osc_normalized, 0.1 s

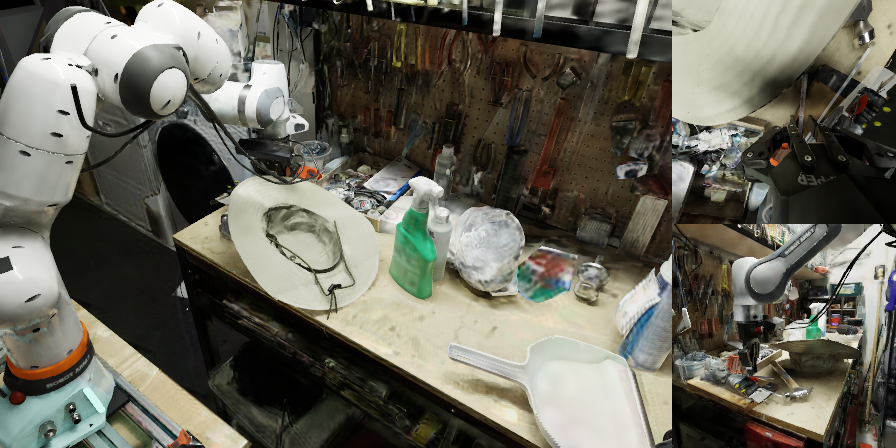R 641 84 44, -2 -1 -100, -33 94 0, 28. Camera -127 -695 693, 65 49 -58, 60 -80 0

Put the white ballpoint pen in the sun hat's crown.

[0.001, 0.000, -0.011, 0.000, 0.000, 0.000, 0.37]
